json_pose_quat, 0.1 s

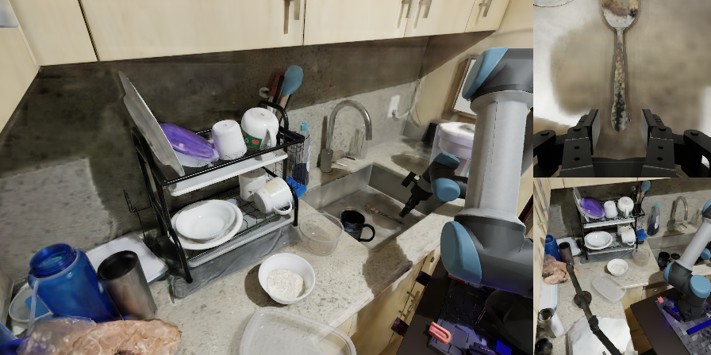R 430 -363 -87, 27 5 -96, 18 -98 0, 35. Camera 103 652 632, 67 -52 -52, -62 -78 -1
{"arm": {"position": [0.430, -0.363, -0.087], "rotation": [0.012, -0.987, -0.087, -0.137], "gripper": 0.035}}

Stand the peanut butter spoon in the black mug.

{"arm": {"position": [0.432, -0.363, -0.102], "rotation": [0.015, -0.987, -0.084, -0.138]}}
